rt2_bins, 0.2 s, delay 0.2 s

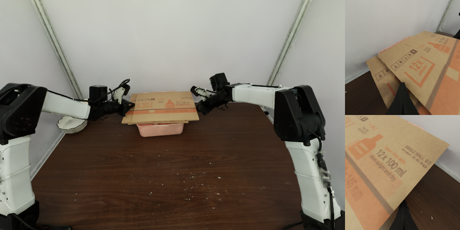R 534 -127 90, 44 53 -72, 76 -65 0, 0. L 535 207 112, 71 -60 -37, -65 -76 -1, 0. Camera -113 -14 582, 77 2 -64, 2 -100 0

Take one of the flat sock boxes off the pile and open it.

0 128 128 128 128 128 128 255 128 128 128 128 128 128 255
